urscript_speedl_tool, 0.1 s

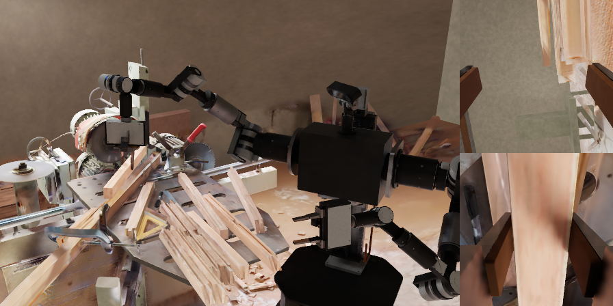R -368 651 1651, -3 100 -7, -100 -3 5, 28. L 199 712 1284, -96 2 -29, 5 99 -9, 65. Base. Head -35 31. Camera 808, 0 34 94, 100 0 0

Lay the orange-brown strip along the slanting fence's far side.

speedl(in_tool([-0.260, 0.256, 0.036, 0.07, 0.03, 0.40]), a=5) # right
rq_move(212) # right
speedl(in_tool([0.000, 0.000, 0.000, 0.00, 0.00, 0.00]), a=5) # left
rq_move(34) # left
set_base([0.000, 0.000, -0.02])
set_head([0.00, 0.00])
